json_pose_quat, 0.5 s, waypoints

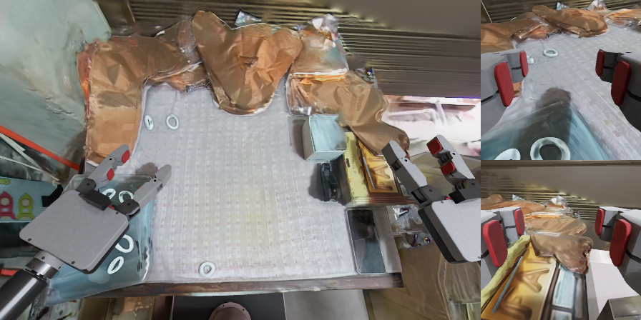R 544 -459 148, 98 11 -19, 11 -99 -3, 106. L 540 210 77, 84 -40 -37, -46 -89 -7, 106. Camera 329 0 623, 36 -6 -93, -4 -100 5
{"right": {"position": [0.544, -0.459, 0.148], "rotation": [0.046, -0.770, -0.034, -0.636], "gripper": 0.106}, "left": {"position": [0.540, 0.210, 0.077], "rotation": [0.102, 0.798, -0.214, 0.554], "gripper": 0.106}}

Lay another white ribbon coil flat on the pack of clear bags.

{"right": {"position": [0.545, -0.460, 0.150], "rotation": [0.049, -0.771, -0.034, -0.634]}, "left": {"position": [0.702, 0.173, 0.063], "rotation": [0.063, 0.803, -0.118, 0.581]}}
